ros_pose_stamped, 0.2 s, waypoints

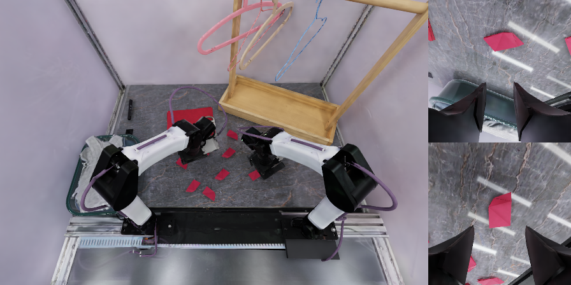R 226 -132 53, 12 -22 -97, -86 -51 1, 64. L 259 184 101, 22 16 -96, -89 -38 -26, 33. Camera -99 27 857, 49 4 -87, 3 -100 -3
right_pose: {position: {x: 0.2260, y: -0.1324, z: 0.0532}, orientation: {x: 0.862, y: -0.491, z: 0.105, w: 0.065}}
right_gripper: {position: 0.0637}
left_pose: {position: {x: 0.2589, y: 0.1843, z: 0.1010}, orientation: {x: -0.830, y: 0.541, z: -0.047, w: 0.127}}
left_gripper: {position: 0.0328}

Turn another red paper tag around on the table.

right_pose: {position: {x: 0.2265, y: -0.1326, z: 0.0528}, orientation: {x: 0.862, y: -0.492, z: 0.108, w: 0.061}}
right_gripper: {position: 0.0644}
left_pose: {position: {x: 0.1751, y: 0.1396, z: 0.0601}, orientation: {x: -0.959, y: 0.255, z: -0.118, w: -0.032}}
left_gripper: {position: 0.0623}
